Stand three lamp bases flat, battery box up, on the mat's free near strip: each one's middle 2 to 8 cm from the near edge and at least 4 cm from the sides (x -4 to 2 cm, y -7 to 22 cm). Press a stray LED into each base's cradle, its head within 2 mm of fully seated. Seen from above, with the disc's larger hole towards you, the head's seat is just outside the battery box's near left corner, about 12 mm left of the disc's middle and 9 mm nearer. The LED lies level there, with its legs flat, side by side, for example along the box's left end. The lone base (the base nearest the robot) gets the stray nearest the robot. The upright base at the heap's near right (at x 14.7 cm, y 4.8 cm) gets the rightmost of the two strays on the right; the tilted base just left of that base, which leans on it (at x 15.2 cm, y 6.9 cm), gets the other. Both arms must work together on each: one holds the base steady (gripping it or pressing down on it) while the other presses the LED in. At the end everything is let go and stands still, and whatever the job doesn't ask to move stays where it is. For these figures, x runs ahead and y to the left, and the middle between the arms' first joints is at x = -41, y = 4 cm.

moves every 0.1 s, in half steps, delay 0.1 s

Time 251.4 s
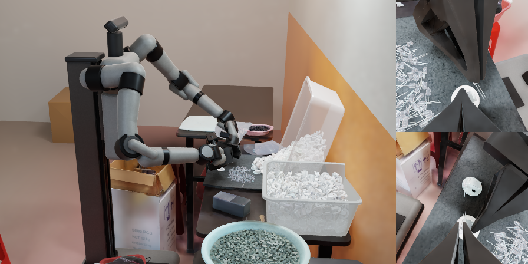C519 R517692694499560580595476520004e438641616 L521695695462558428410496544000e474621771

L496508502
L496508500
L496508502
L496508502
L496508502
L496506502
L496508502
L496508502
L496506502
L496508502
R504502500 L496506500
R506504497 L496506502
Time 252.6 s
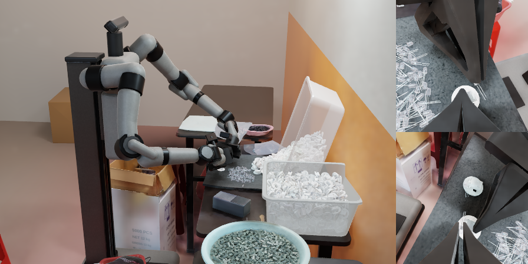C519 R516693694499559580595476519004e438641616 L521695695462558428410497544000e474621771

R504506498 L496508502
R502506500 L496508500
R502508498 L496506502
R502512496 L496508504
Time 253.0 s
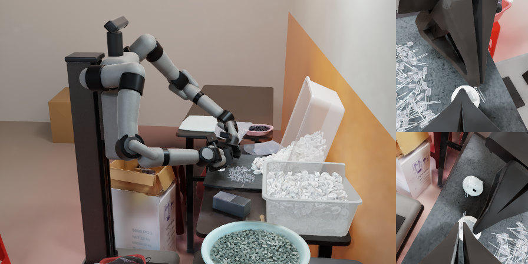C519 R517693695498559581595476520004e438642617 L521695695462558428410497544000e474621771

R501514494 L496508502
R501516494 L496506502
R502516496 L494506503
R502516496 L494506503
